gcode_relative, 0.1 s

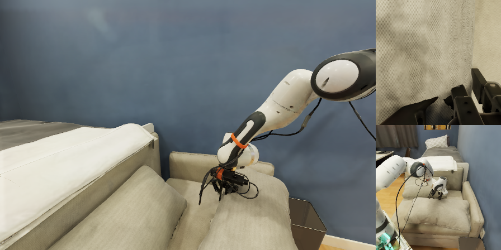R 669 85 170, 1 17 -99, 82 56 11, 17. Camera 186 570 714, 83 -50 -23, -52 -85 -3

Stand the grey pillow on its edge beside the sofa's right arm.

G91 G1 X-0.1 Y0.1 Z-0.3 A0.0 B0.0 C0.0 S0.3
